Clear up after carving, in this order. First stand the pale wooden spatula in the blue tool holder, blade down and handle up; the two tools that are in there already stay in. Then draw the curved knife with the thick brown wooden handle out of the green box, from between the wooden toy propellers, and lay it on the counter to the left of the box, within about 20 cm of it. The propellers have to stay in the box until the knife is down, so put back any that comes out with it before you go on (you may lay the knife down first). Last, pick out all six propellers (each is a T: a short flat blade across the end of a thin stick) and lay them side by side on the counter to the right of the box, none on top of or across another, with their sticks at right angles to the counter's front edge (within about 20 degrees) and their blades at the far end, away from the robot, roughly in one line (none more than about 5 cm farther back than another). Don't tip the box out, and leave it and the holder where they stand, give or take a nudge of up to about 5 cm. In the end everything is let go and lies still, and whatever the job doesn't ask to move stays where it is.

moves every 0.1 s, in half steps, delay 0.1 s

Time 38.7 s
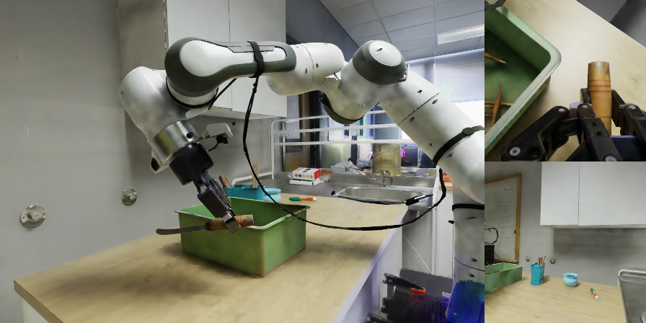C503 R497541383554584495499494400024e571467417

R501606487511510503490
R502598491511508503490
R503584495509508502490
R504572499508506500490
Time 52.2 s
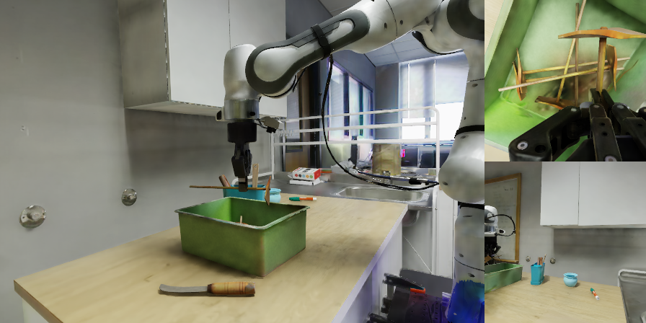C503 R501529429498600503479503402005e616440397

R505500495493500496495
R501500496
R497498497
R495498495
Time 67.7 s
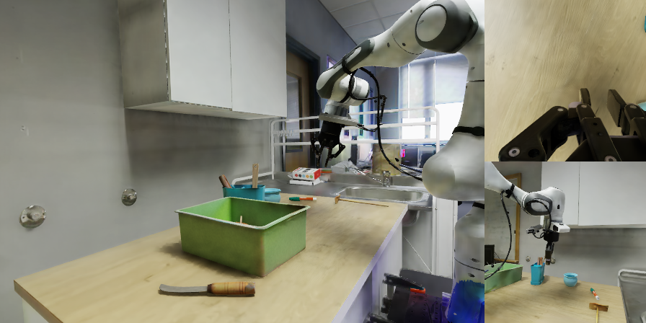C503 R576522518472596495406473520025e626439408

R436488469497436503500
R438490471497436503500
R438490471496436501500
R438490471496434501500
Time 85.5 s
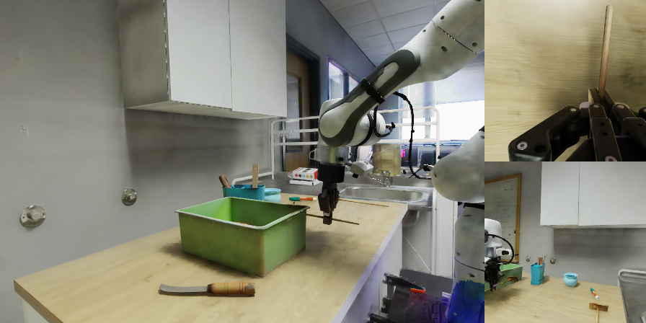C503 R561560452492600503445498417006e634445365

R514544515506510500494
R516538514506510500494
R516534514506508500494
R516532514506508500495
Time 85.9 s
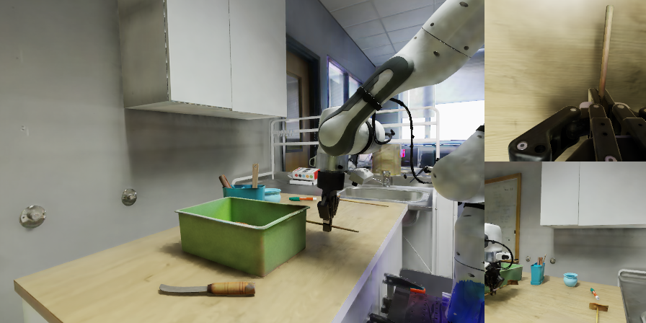C503 R561565453492600503444498417006e632444369

R516530512506508500494
R518528512506508500495
R518526512506508500494
R518522512508508500519
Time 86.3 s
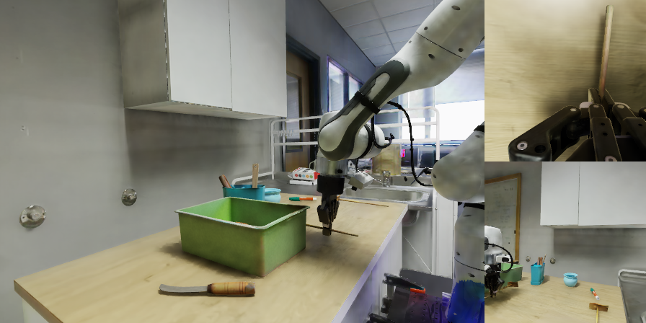C503 R561568453492600503443498418006e630443371

R518516514508508500519
R518512514508508500518
R520510513508508500508
R520510511506508500500
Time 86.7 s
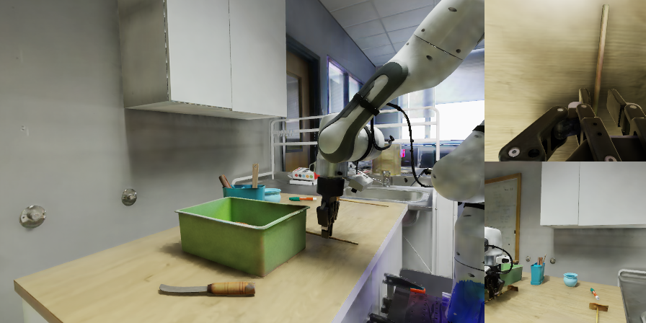C503 R561569453492600503443498418025e630443372

R520510511506508500500
R517510510506506498500
R512506507504504499500
R507500502
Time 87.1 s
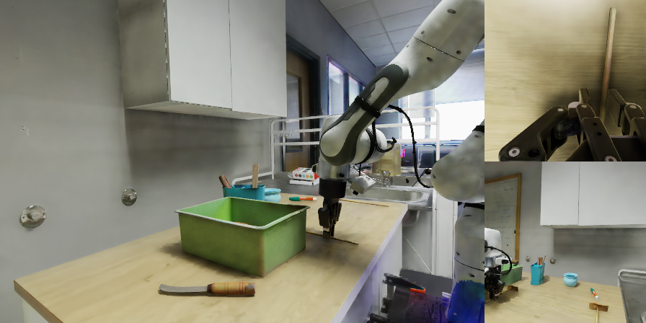C503 R563571454492600505441499419025e630443372

R502498501
R502496501
R500496500
R502496499
hold
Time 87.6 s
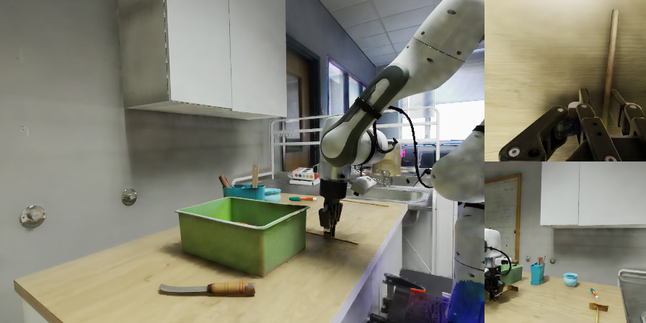C503 R563571454492599506440500420025e629443372

hold
hold
hold
hold
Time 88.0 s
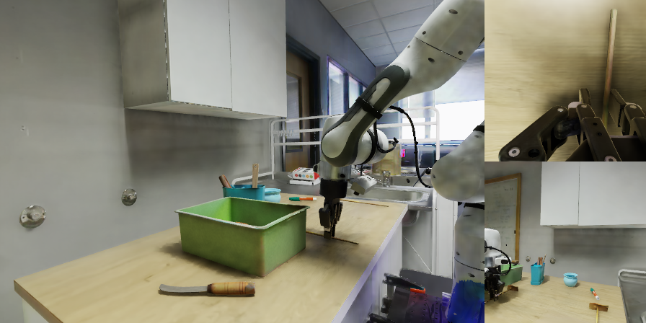C503 R563571454492599507440500420025e630443371

hold
R499476498
R499452498
R487412491
R476376486500496500500
R456356474499494498500
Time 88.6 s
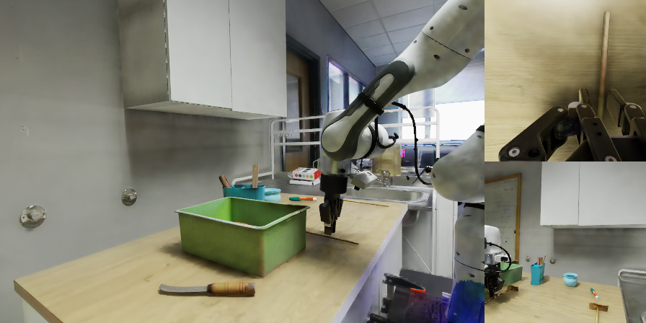C503 R563565454492600506440500420025e632445366

R443350465499494498500
R432354456499494496500
R426362454497494495500
R414380448495494495500
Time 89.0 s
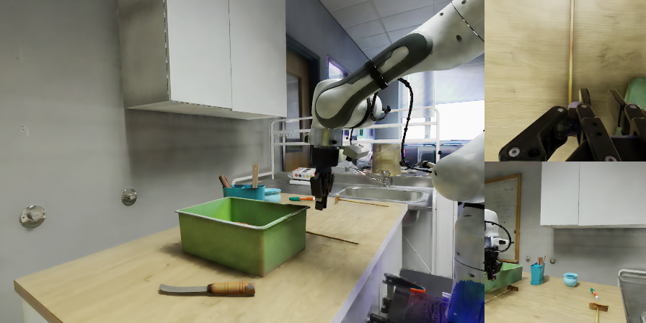C503 R555545448492599506443501418025e637450357

R402396443494494493500
R403426445494494493500
R403450447494494491500
R407468452492496492500
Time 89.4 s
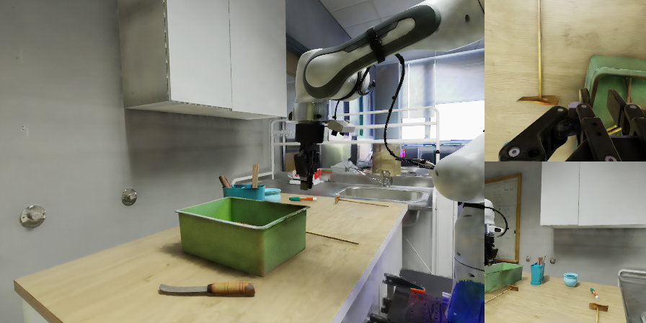C503 R542530438493600507446502416025e637450356

R430480471492496494500e470464568
R429488473492496494500e467462571
R424492471490496494500
R413496461490496494500
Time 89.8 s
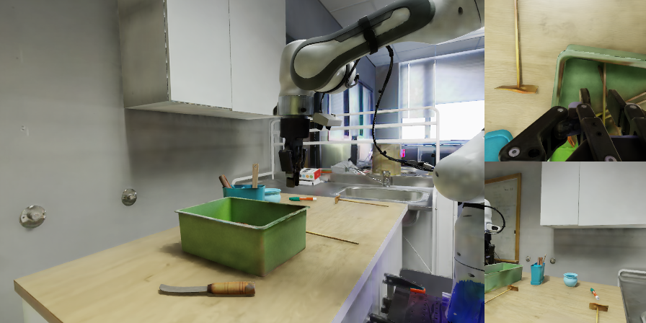C503 R532527431495600506448502415025e634448360

R426494470493498496500
R424496471493498496500
R418498472495498495500
R409500468495496497500
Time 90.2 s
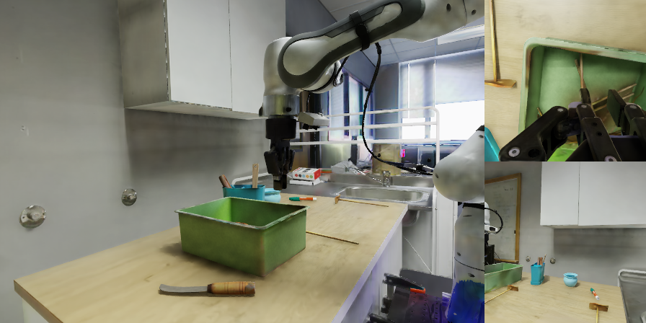C503 R523528424497600504449502414025e630445366

R423500481493498498500
R418502480494498500500
R412504482494498500500
R407506477494498500500
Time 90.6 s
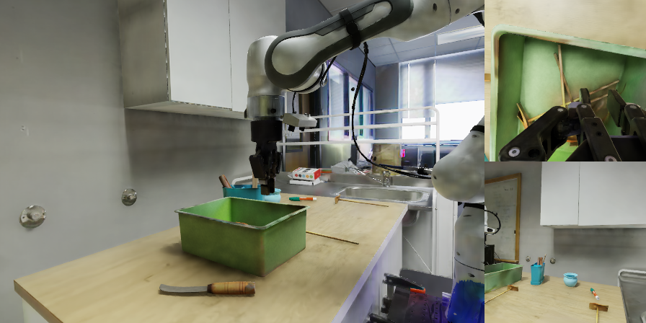C503 R514530418499600504450503413025e625443372

R414504479492498502500
R421502484492498502500
R430500492493498504500
R434498495493500504500
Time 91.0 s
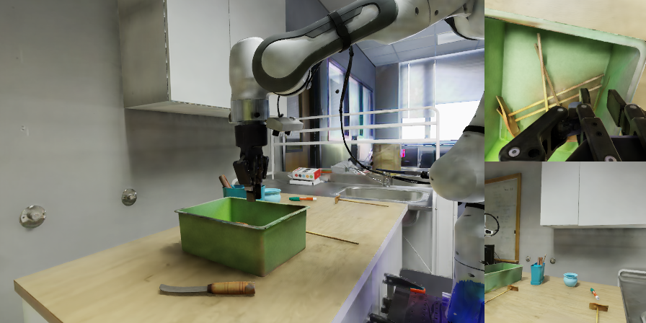C503 R506532412501600504452504412025e619441379

R441496497491500505500e467492594
R448494499491500505500
R452494500493500504500
R454496500493500504500
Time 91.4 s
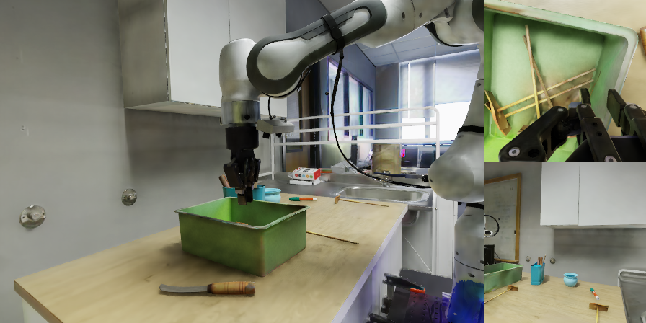C503 R501533410501600504453504412025e616440387

R456496497493500504500
R456496499493500504500
R461494502493500504500
R467494507493500506500
